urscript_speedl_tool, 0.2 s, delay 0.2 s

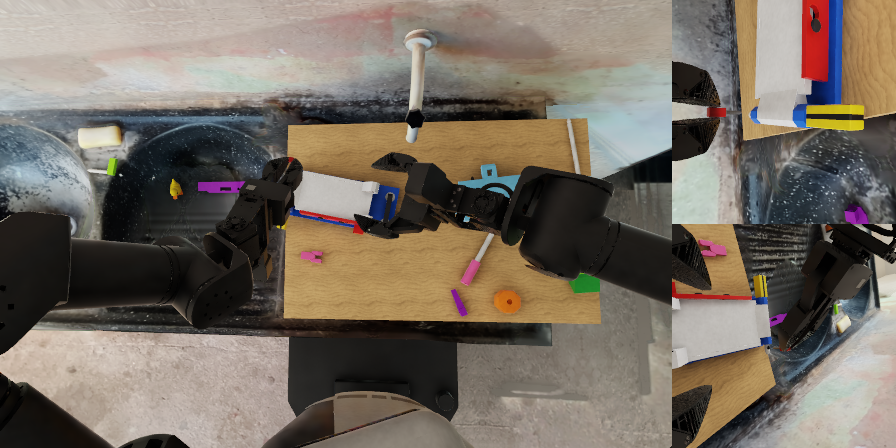R -19 743 152, -77 58 28, 34 0 94, 91. L -157 769 216, 16 70 69, -98 1 22, 10. Camera 890, -9 99 12, 100 9 0

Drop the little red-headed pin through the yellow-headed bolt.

speedl(in_tool([0.000, 0.000, 0.000, 0.00, 0.00, 0.00]), a=5) # right
rq_move(0) # right
speedl(in_tool([0.004, -0.001, 0.006, 0.02, -0.06, -0.01]), a=5) # left
rq_move(255) # left
